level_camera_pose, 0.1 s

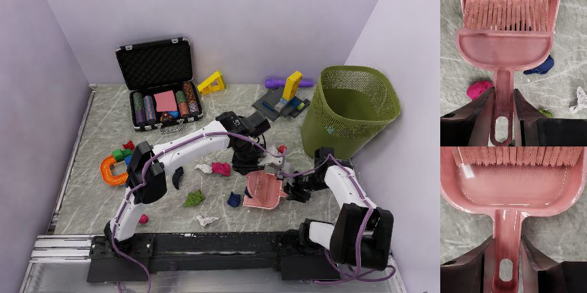R 267 894 351, -57 81 12, 22 2 97, 26. L 106 799 399, 41 90 -11, -22 -2 -97, 21. Camera 947, 2 85 52, 100 -3 0
R567723338443581512522502597026 L527700350541590489478498403021

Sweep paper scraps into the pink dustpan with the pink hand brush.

R569724338445583512522500597000 L527703349539592490478499403000
